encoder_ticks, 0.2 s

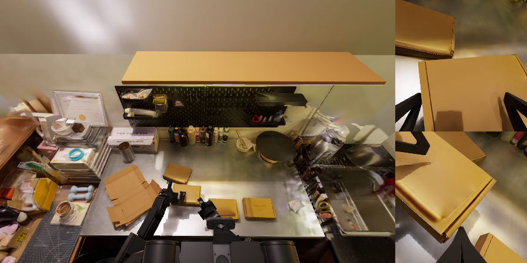R joints -4 7 50 -104 9 -13 49, 353 50 96, 75 37 -55, 56 -80 22, 0. L joints 3 -34 -19 107 52 8 -47, 415 202 113, 63 -44 -63, -30 -90 33, 100. Camera -92 77 1235, 68 0 -73, 0 -100 0
2007,2128,2614,862,2149,1903,2609,0,2085,1661,1836,3262,2639,2141,1519,100

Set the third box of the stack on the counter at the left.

2071,2131,2632,827,2181,1868,2603,0,2010,1650,1842,3332,2627,2146,1544,99
